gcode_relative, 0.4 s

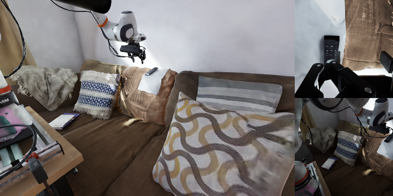R 769 4 466, 46 19 -87, -22 97 10, 73. Camera 26 -636 585, 73 55 -40, 60 -80 -1

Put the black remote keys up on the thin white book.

G91 G1 X38.1 Y-13.7 Z-8.2 A-1.7 B-2.9 C-2.0 S73.6
